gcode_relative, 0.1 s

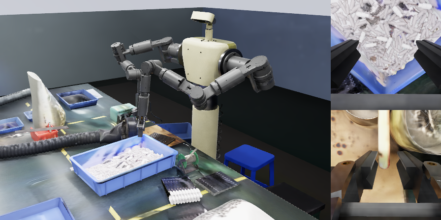R 265 -328 48, 3 -6 -100, -15 -99 5, 27. L 476 61 184, 10 -2 -99, -61 -79 -5, 69. Camera 1243 1419 878, -52 -78 -34, -83 56 0

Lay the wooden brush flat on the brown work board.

T1 G91 G1 X0.4 Y-1.5 Z-0.4 A-0.3 B-0.3 C0.2 S20.3
T2 G91 G1 X-0.9 Y1.4 Z-8.9 A2.0 B-0.4 C-9.8 S64.1
